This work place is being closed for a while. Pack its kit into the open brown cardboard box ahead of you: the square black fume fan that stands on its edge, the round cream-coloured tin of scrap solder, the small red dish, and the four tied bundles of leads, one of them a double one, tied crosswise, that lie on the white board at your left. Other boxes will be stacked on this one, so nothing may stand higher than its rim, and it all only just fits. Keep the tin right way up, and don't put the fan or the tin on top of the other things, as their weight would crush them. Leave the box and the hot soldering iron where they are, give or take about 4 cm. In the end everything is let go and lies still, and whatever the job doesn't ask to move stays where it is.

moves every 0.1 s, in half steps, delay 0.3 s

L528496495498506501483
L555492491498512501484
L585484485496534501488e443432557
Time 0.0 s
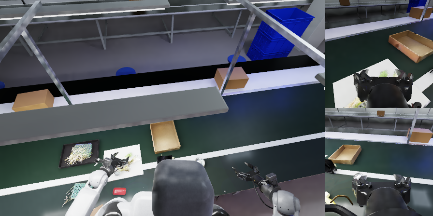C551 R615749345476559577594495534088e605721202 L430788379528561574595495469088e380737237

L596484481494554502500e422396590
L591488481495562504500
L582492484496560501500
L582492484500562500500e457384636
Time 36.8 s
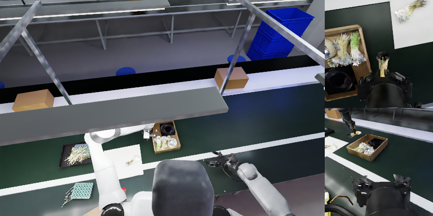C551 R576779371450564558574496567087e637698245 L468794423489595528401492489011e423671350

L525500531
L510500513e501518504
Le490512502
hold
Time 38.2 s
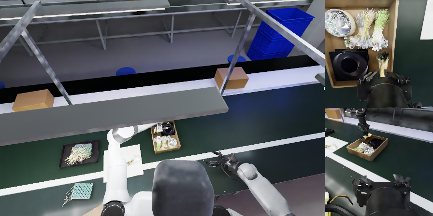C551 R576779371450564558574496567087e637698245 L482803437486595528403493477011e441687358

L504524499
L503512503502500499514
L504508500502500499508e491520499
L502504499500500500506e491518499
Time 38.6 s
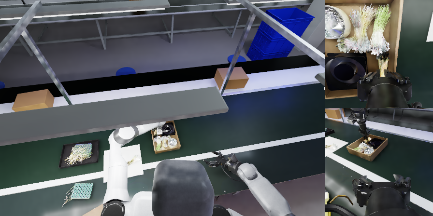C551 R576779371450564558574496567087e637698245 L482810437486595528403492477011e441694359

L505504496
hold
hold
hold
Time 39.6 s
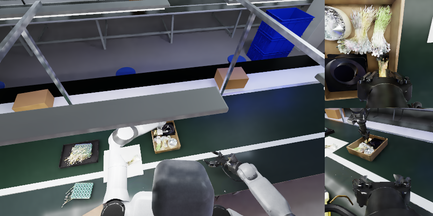C551 R576779371450564558574496567087e637698245 L482808436485595528403492477019e438694358

L437468402484558498500
L417500385480566497500
L418504386481568497500
L422506387483568494500
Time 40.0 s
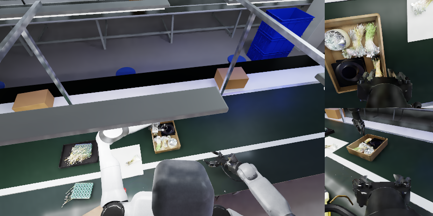C551 R576779371450564558574496567087e637698245 L474792424493597524400492503039e423679352

L415504385485568495500e479384437
L400502380487572494500e449420428
L392504369486576493500e424454418
L400506370487568490500e426464418
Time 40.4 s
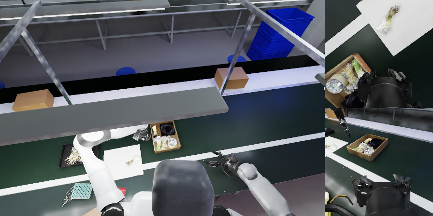C551 R576779371450564558574496567087e637698245 L461793405507599514413499550039e406668340

L410504372491562488500e440464421
L429504403495532493500
L452502433497510497500
L480500465e496482480
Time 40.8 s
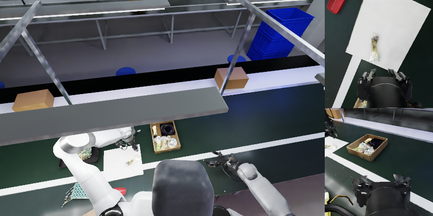C551 R576779371450564558574496567087e637698245 L445794386516599504443506582039e398659329

L492500486e510486498
hold
hold
hold
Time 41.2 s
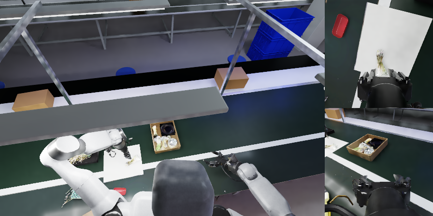C551 R576779371450564558574496567087e637698245 L437794374519598500452509587039e392655321

hold
L497526497500492500500
L493554494501484502500
L497572486498486501500e510530537
L506574487497492499500e520530544
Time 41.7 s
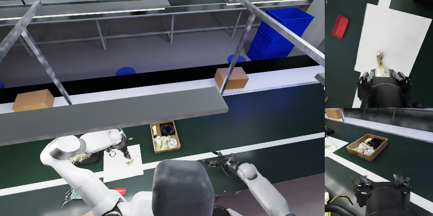C551 R576779371450564558574496567087e637698245 L437795375519598501451509587039e393655322

L501560493
L500544496
L505522502500500500460
L503510503500500500460
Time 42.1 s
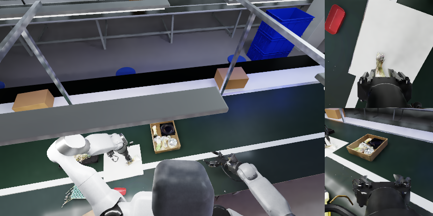C551 R576779371450564558574496567087e637698245 L437808373518598502444509582039e395660327

L503504503500500500472
L501502504500500500489
L501500504500500500490
L501500502500500500491
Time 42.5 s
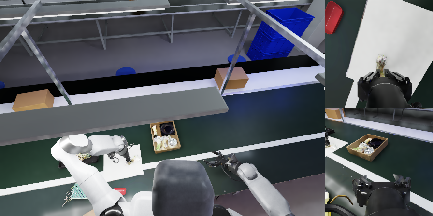C551 R576779371450564558574496567087e637698245 L437812373518598502444509582010e396663330

L501500502500500500491
L500470500
L500438500
L518406523502494499492
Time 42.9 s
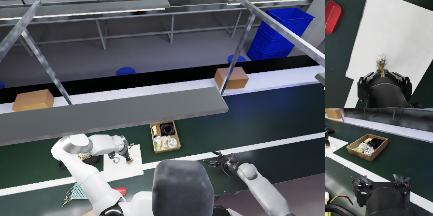C551 R576779371450564558574496567087e637698245 L437812373518598502444509582009e396662330

L531394539502488499492
L561428577502468499492e566450521
L580468604503450501492e597474560
L580496612501446504492
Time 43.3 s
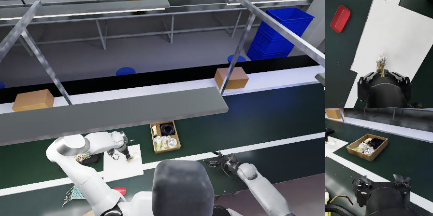C551 R576779371450564558574496567087e637698245 L439799375518598501441510580009e397656327

L582502609501442502492
L585504610503440501492e612512565
L588502611503442501492e621514559
L580502614501442504492
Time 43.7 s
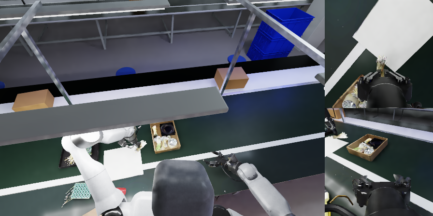C551 R576779371450564558574496567087e637698245 L456793396515598509413509548008e416653337

L580502614501440502492
L584500613503448501492
L581500612503454501493e558582543
L564500589503472501493e527582536
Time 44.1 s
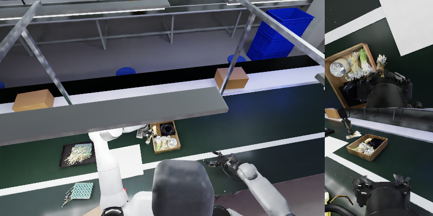C551 R576779371450564558574496567087e637698245 L475793417510598514401509504008e436659348

L557500568503488497493
L529500536
L510500515e500516504
L497500503e490506502
